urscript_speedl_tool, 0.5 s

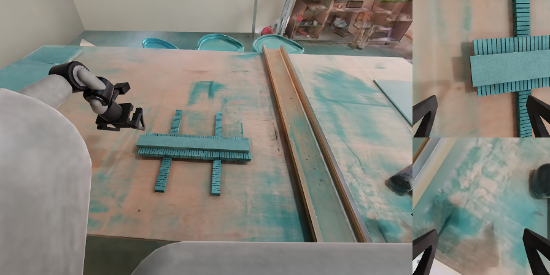R 552 480 223, -23 85 47, 90 0 44, 86. L -245 456 486, 22 92 32, 97 -18 -14, 90. Base. Camera 585, 0 72 70, 100 -1 0

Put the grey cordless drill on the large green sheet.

speedl(in_tool([0.000, 0.000, 0.000, 0.00, 0.00, 0.00]), a=5) # right
rq_move(7) # right
speedl(in_tool([0.000, 0.000, 0.000, 0.00, 0.00, 0.00]), a=5) # left
rq_move(0) # left
set_base([0.012, -0.049, 0.003])
